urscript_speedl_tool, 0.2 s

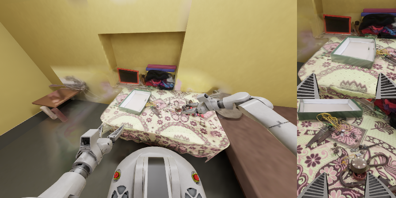R 305 517 503, -52 68 51, 60 -13 79, 76. L -228 443 292, 2 38 93, 100 0 -2, 119. Base. Camera 617, -1 62 78, 100 2 0

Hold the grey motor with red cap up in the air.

speedl(in_tool([-0.013, 0.049, 0.068, 0.28, -0.14, -0.20]), a=5) # right
rq_move(90) # right
speedl(in_tool([0.000, 0.000, 0.000, 0.00, 0.00, 0.00]), a=5) # left
rq_move(2) # left
set_base([0.000, 0.000, 0.00])
